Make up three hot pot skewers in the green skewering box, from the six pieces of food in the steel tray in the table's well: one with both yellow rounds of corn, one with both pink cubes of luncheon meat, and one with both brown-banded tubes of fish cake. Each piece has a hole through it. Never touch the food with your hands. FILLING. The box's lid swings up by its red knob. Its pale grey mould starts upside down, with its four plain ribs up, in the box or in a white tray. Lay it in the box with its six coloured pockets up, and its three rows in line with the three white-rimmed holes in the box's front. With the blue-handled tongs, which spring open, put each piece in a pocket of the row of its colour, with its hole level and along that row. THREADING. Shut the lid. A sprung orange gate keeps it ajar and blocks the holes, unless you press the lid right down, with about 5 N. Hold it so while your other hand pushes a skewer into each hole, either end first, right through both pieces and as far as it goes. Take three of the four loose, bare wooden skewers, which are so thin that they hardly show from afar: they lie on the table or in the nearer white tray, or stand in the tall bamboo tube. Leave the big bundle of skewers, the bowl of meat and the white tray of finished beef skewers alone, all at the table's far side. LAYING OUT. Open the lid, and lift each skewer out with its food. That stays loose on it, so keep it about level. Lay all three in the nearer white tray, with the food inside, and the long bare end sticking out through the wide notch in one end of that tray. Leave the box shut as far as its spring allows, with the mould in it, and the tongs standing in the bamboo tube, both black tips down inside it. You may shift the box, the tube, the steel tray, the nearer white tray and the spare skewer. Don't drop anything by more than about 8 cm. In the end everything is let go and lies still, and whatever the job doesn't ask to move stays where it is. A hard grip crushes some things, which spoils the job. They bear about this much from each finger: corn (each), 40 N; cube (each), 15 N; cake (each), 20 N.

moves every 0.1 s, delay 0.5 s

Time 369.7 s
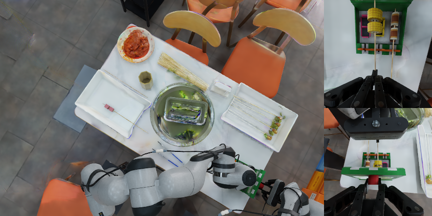C582 R633824192462591519545500590027e567701130 L591844215498600503457502410003e485724208

R498502503 L496500494497501497498
R498502503 L495498496498501498498
R498502503 L496497499
R498502503 L497496499
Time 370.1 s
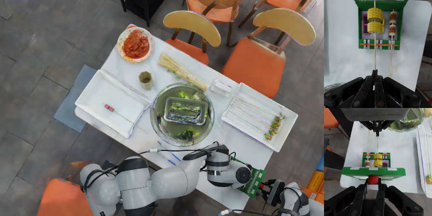C582 R633824192462591519545500590027e567701130 L587840217501600501456502410003e480718208

R498502503 L499497500
R498502503
R498502503
R498502503 L502502499
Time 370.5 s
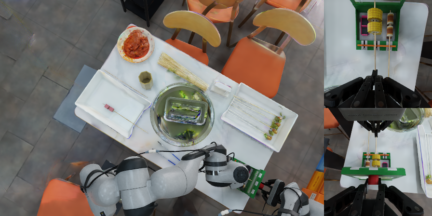C582 R633824192462591519545500590027e567701130 L587841215503600499456500410003e479718208

R498502503 L502502500
R498502503 L502502500
R498502503 L502502500
R498502503 L502502500
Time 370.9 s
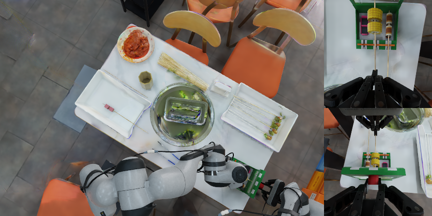C582 R633824192462591519545500590027e567701130 L586839215504600499455500411003e478717208

R498502503 L502502500
R498502503 L502502500
R498502503 L502502500
R498502503 L502502500
R498502503 L502502500
R498502503 L502501500
R498502503 L502500500
R498502503 L502500500
R498502503 L502499500
R498502503 L502499500
R498502503 L493499505500494500498
R498502503 L484499510500489500498
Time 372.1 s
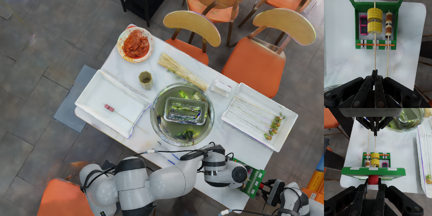C582 R633824192462591519545500590027e567701130 L586840215503600499455500411003e478717208

R498502503 L467499519500478500498
R498502503 L451498528500470500498
R498502503 L436495534501464500498
R498502503 L427491536501462500498
R498502503 L424489535502460500498
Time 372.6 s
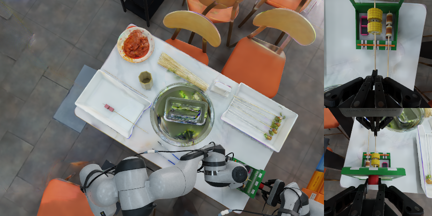C582 R633824192462591519545500590027e567701130 L586840215504600498457500410003e478717208

R498502503 L423488533502460500498
R498502503 L423489531502459500498
R498502503 L424490530501459499498
R498502503 L425492530501459499498
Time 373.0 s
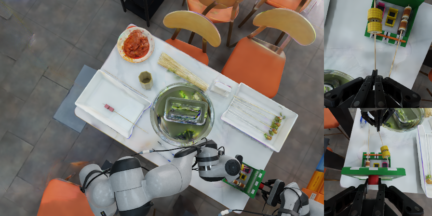C582 R633824192462591519545500590027e567701130 L577842223504600498483499401003e473714209

R498502503 L426492530501460499498
R498502503 L427492530502460499498
R498502503 L428492529502460499498
R498502503 L428492528501459499498
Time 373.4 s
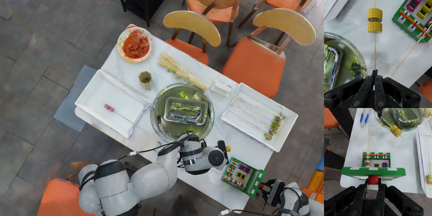C582 R633824192462591519545500590027e567701130 L559841234503600501522500403003e463707206

R498502503 L428492528501459499498
R498502503 L429492528501459499498
R498502503 L430493527501460499498
R498502503 L431493526502460499498
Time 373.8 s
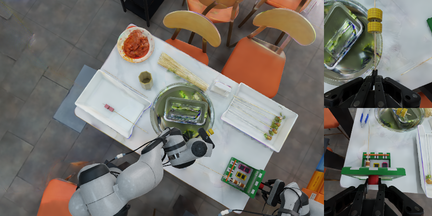C582 R633824192462591519545500590027e567701130 L538840246502600503563501422003e451703204

R498502503 L431493526502460499498
R498502503 L431493526502460499498
R498502503 L431493527502460499498
R498502503 L431494527502460500498
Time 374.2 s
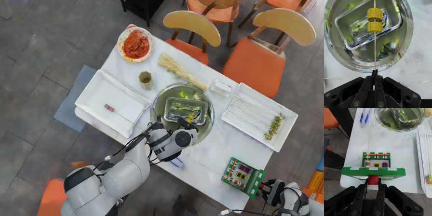C582 R633824192462591519545500590027e567701130 L520839257500600503588502453003e443701202

R498502503 L431494526502460500498
R498502503 L431494526502461501498
R498502503 L431494525502461501498
R498502503 L432494524502461501498
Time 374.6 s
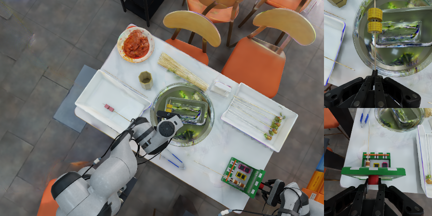C582 R633824192462591519545500590027e567701130 L502838267499600503600501492003e436699200

R498502503 L432494524502461502498
R498502503 L433494523502461502498
R498502503 L434494523501461502498
R498502503 L443501520501466502498
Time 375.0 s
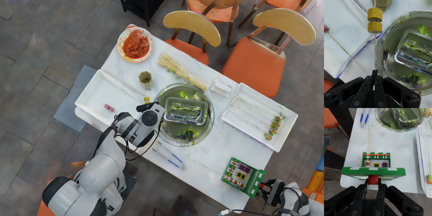C582 R633824192462591519545500590027e567701130 L486838277499600503596500527003e432699199

R498502503 L451508518501470502498
R498502503 L467519510500480502498
R498502503 L479528506500487502498
R498502503 L489531502500493502498
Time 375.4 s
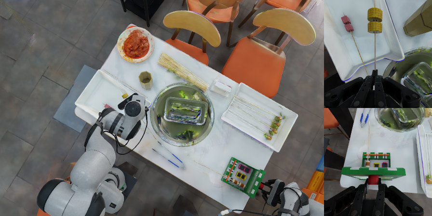C582 R633824192462591519545500590027e567701130 L468837287498600503578500563003e430699199

R498502503 L494530500500496502498
R498502503 L496521498499498502498
R498502503 L496512497
R498502503 L497504497
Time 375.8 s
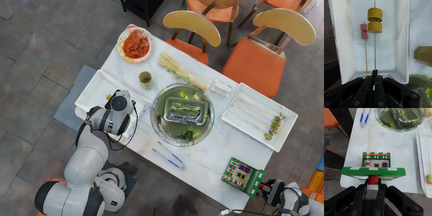C582 R633824192462591519545500590027e567701130 L455839292497600503558499582003e429699201

R498502503 L498500498
R498502503 L498499498
R498502503 L498499498
R498502503 L498499498
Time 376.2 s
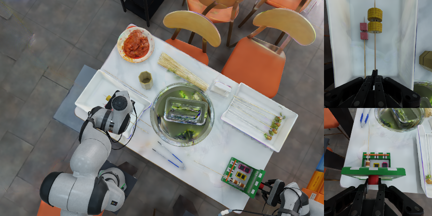C582 R633824192462591519545500590027e567701130 L453847293496600502556500583003e432700208

R498502503 L498499498
R498502503 L498499498
R498502503 L498499498
R498502503 L498499497
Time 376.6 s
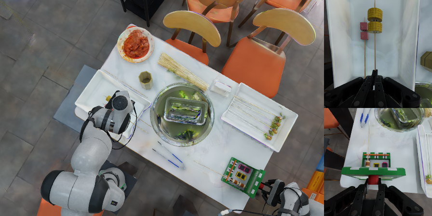C582 R633824192462591519545500590027e567701130 L453847293496600502555501584003e433701209

R498502503 L498499497
R498502503 L499499497
R498502503 L499499497
R498502503 L500499498
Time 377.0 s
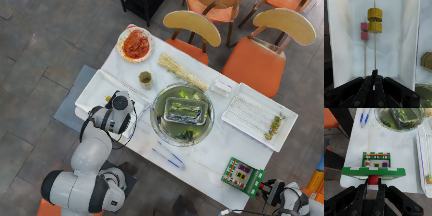C582 R633824192462591519545500590027e567701130 L453847293495600502554501584003e433701209

R498502503 L500499498
R498502503
R498502503
R498502503
R498502503
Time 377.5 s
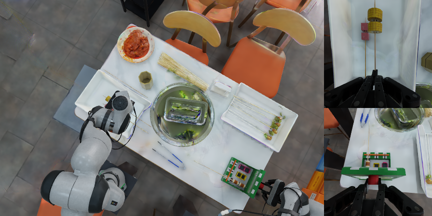C582 R633824192462591519545500590027e567701130 L453848293495600502554501584003e432701209

R498502503
R498502503
R498502503 L499508501
R498502503 L499515501
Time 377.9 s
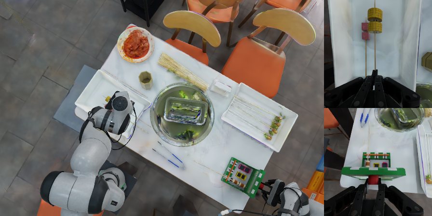C582 R633824192462591519545500590027e567701130 L453847292495600502554501584003e432700209

R498502503 L498524502
R498502503 L498529503500500499498
R498502503 L499531504
R498502503 L499530505498500498498
R498502503 L501526505497500497498
R498502503 L501523506497501496498
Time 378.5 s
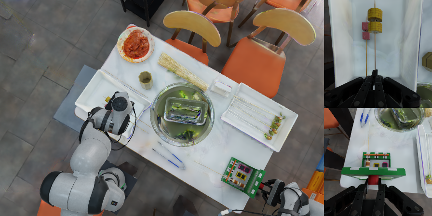C582 R633824192462591519545500590027e567701130 L452848292496600503554500584003e433701209

R498502503 L501518508498501496498
R498502503 L501517509498501496498
R498502503 L502517509498501496498
R498502503 L502518509498501496498
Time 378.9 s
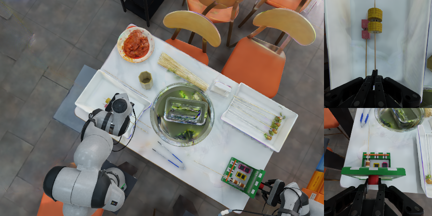C582 R633824192462591519545500590027e567701130 L452854291496600502554500584003e434702213

R498502503 L503517509498501497498
R498502503 L503515509498501498498
R498502503 L504512509
R498502503 L504510509
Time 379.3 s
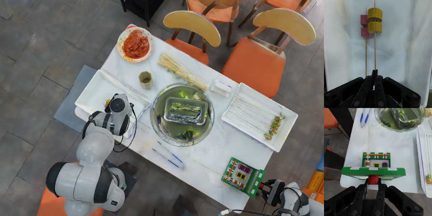C582 R633824192462591519545500590027e567701130 L451857290500600500553500585003e436703217

R498502503 L504509508
R498502503 L504509508
R498502503 L503509507
R498502503 L501507505
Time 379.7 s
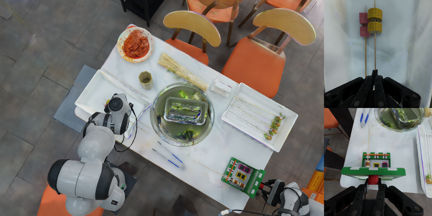C582 R633824192462591519545500590027e567701130 L451859290501600499553500585003e436703219

R498502503 L500505503
R498502503 L500501501
R498502503
R498502503 L500497499
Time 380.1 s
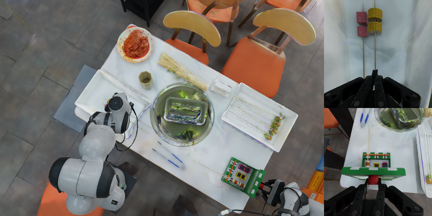C582 R633824192462591519545500590027e567701130 L452860291502600498554500584003e437704220

R498502503 L500497499
R498502503 L500497498
R498502503 L500497498
R498502503 L500497498
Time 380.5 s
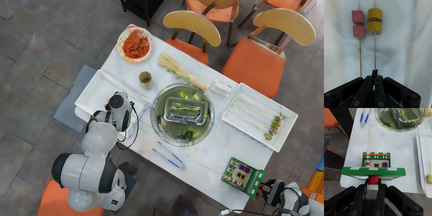C582 R633824192462591519545500590027e567701130 L452862293502600497554501584003e438705223

R498502503 L500497498
R498502503 L500497498
R498502503 L500497498
R498502503 L500498498
R498502503 L500498497
R498502503 L499499497
R498502503 L499500497
R498502503
R498502503
R498502503
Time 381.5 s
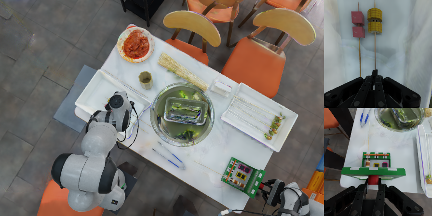C582 R633824192462591519545500590027e567701130 L452862293502600498554500584003e438705223

R498502503
R498502503
R498502503 L500500501500500500514
R498502503 L500500501500500500514
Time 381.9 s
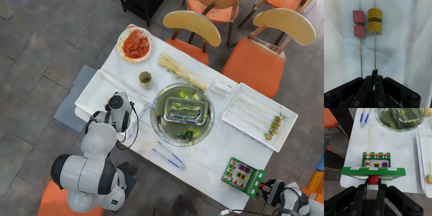C582 R633824192462591519545500590027e567701130 L452862292503600498554501584003e438705222

R498502503 L500500501500500500514
R498502503
R498502503
R498502503
R498502503
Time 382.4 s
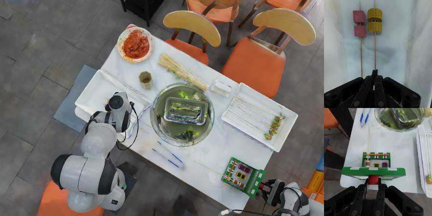C582 R633824192462591519545500590027e567701130 L452862292503600498554501584008e438705222

R498502503
R498502503
R498502503
R498502503
R498502503 L500491501
R498502503 L500481501
R498502503 L502462499500502500500
R498502503 L504446496500504500500
R498502503 L520449484500514501500
R498502503 L534458473500523501500
R498502503 L547475462499530502500
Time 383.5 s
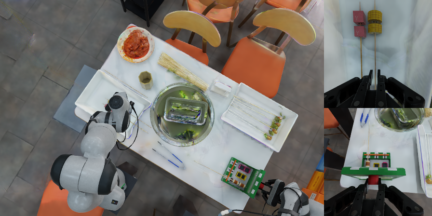C582 R633824192462591519545500590027e567701130 L452861293503600498554500584017e437704221

R498502503 L553489456499535503500
R498502503 L553497455499537503500
R498502503 L551500457499538503500
R498502503 L550499458499538503500
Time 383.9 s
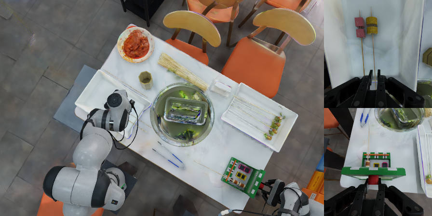C582 R633824192462591519545500590027e567701130 L455849292504600498560499580017e434701212

R498502503 L549497459500538503500
R498502503 L550496460500538503500
R498502503 L550495460500538503500
R498502503 L550494461500538503500
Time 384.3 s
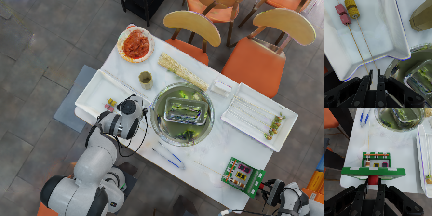C582 R633824192462591519545500590027e567701130 L472843281503600496584499555017e433700202

R498502503 L551494464500538503500
R498502503 L552494465500538503500
R498502503 L553495466500538503500
R498502503 L554497466500538503500
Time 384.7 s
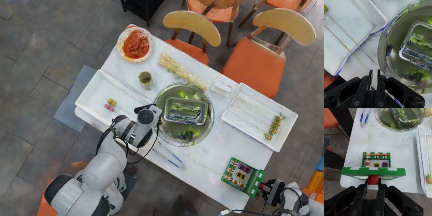C582 R633824192462591519545500590027e567701130 L488843269501600495598500519017e435699200

R498502504 L555500467500538504500
R498502503 L556503468499538504500
R498502503 L557505468499538504500
R498502503 L558506468499538504500
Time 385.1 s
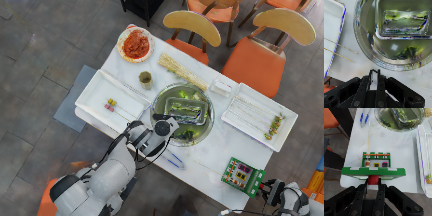C582 R633824192462591519545500590027e567701130 L506840255499600495597500476017e437699198

R498502504 L558506468500538504500
R498502503 L559506468500538504500
R498502504 L560505467500538504500
R498502504 L560505467500538504500
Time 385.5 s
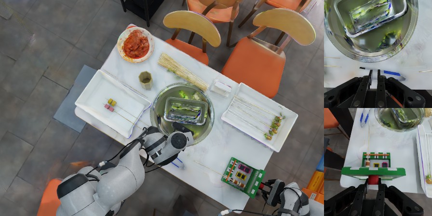C582 R633824192462591519545500590027e567701130 L520838245498600496583500445017e441700198

R498502503 L561505467500538504500
R498502503 L561506467500538504500
R498502503 L562506467500537504500
R498502504 L562507467500537503500
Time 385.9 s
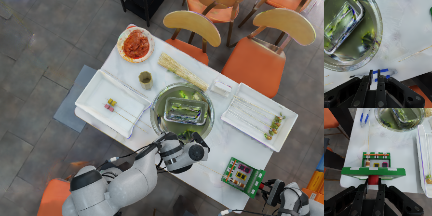C582 R633824192462591519545500590027e567701130 L538837233496600498552500415017e449702201

R498502504 L563507467500537503500
R498502504 L562507467500537503500
R498502504 L562507467500536503500
R498502504 L557513471500531503500
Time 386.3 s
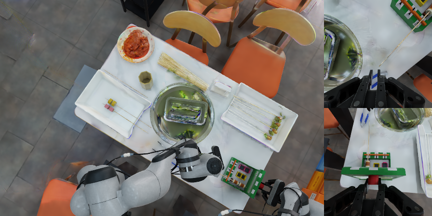C582 R633824192462591519545500590027e567701130 L553835223494600500520501402017e457705203

R498502503 L551519475500526503500
R498502503 L540528483500518503500
R498502504 L532533489501511502500
R498502504 L523534494501506502500
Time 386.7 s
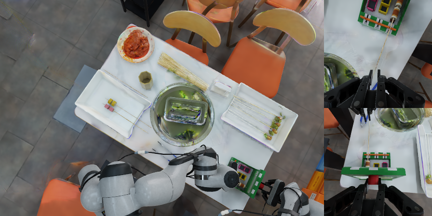C582 R633824192462591519545500590027e567701130 L569834212494600501482500402017e468710205

R498502504 L518531497501503502500
R498502504 L514523499
R498502504 L511516501
R498502504 L509511502
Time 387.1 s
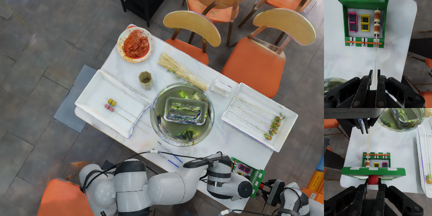C582 R633824192462591519545500590027e567701130 L581836204494600502457499410017e478716207

R498502504 L508509502
R498502504 L507508502
R498502504 L506509502
R498502504 L505509501
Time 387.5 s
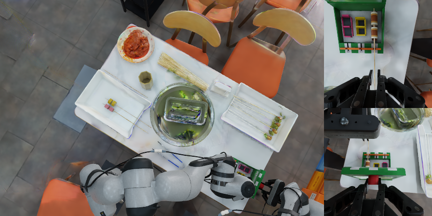C582 R633824192462591519545500590027e567701130 L585843202492600501454498411017e483721208

R498502504 L504508500
R498502503 L502505500
R498502504
R498502504
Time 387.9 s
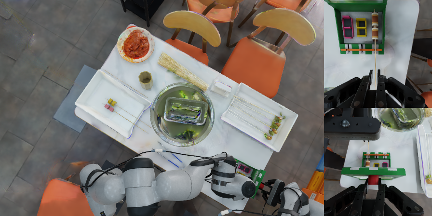C582 R633824192462591519545500590027e567701130 L586843203492600502454498411017e484722208

R498502504 L499497501
R498502504 L498497500
R498502504 L498497500
R498502504 L498498500
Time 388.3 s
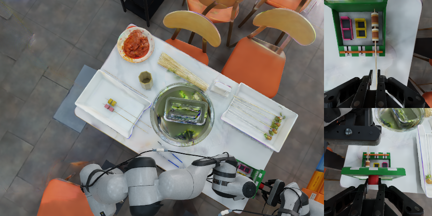C582 R633824192462591519545500590027e567701130 L587846202492600503453499412017e486724209

R498502504 L498498500
R498502504 L498498501
R498502504 L498498501
R498502504 L498498501
